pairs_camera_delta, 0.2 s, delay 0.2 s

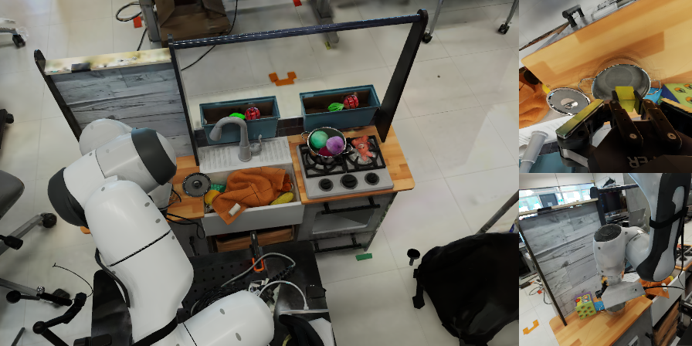R -338 48 1414, 9 20 98, -97 -20 13, 29. Camera 1271, 0 -54 -84

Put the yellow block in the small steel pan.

position x=+2 y=+10 z=+13 rotation rx=+0.7 ry=+0.1 rz=-0.4 grip=-29
